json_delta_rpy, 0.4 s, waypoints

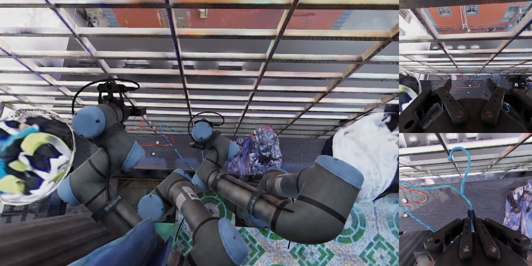R 298 27 83, 0 0 -100, -4 -100 0, 5. L 370 299 429, 47 2 -88, 1 -100 -2, 88. Camera 76 1 1200, 26 4 -96, 4 -100 -3

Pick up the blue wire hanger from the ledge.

{"right": {"position": {"x": 6.6, "y": 70.3, "z": 66.3}, "rotation": {"roll": 0.3, "pitch": -0.3, "yaw": 9.5}, "grip": 0.00}}
